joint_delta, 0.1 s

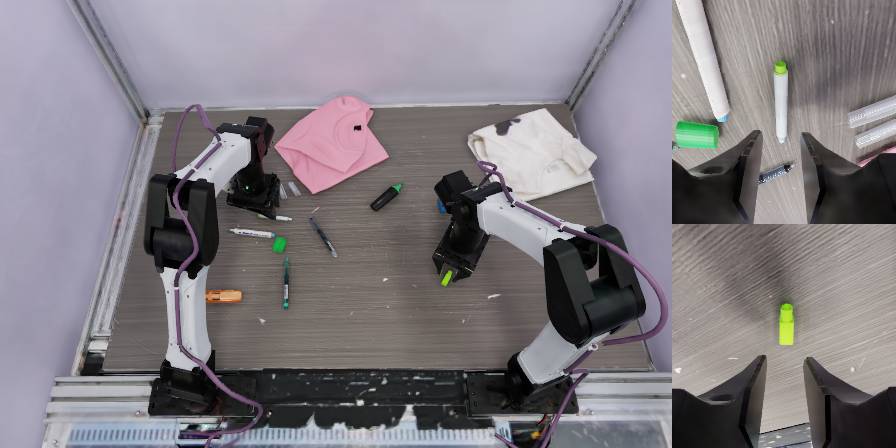R joints 21 95 58 -50 4 52, 244 -194 46, 7 -5 -100, -52 -85 0, 30. L joints -12 125 99 -63 -5 -93, 407 195 40, 1 8 -100, 99 -15 0, 29. Camera -159 15 966, 49 3 -87, 0 -100 -3

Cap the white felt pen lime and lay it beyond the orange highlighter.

R496523477552498497501 L501512480537499506499
